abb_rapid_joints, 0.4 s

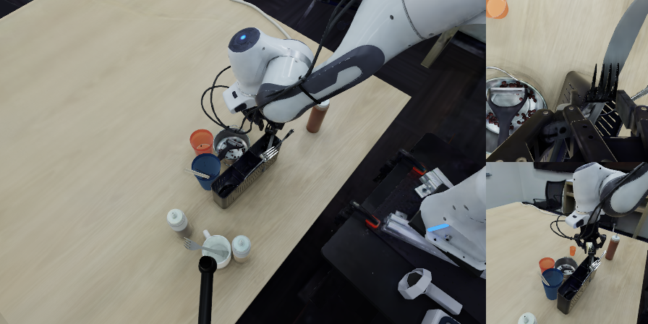R joints 9 25 13 -114 -13 126 -82, 524 183 138, -15 -16 -98, -91 -35 20, 41. Camera 211 593 921, 32 -32 -89, -69 -72 0
MoveAbsJ [9.0,24.9,13.1,-113.9,-13.3,126.2,-82.3], vmax, fine, tool0;
g_MoveTo 41.4;

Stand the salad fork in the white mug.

MoveAbsJ [8.9,24.9,13.2,-113.8,-13.3,126.0,-82.4], vmax, fine, tool0;
g_MoveTo 0.4;
